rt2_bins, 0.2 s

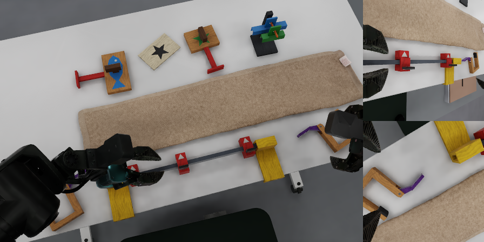R 323 -385 44, 32 5 -94, 84 -48 26, 95. L 349 66 61, 0 -71 -70, -100 -2 1, 29. Camera 170 50 856, 33 -8 -94, -23 -97 0

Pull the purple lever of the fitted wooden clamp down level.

0 124 121 127 148 119 107 0 128 128 128 128 128 128 173
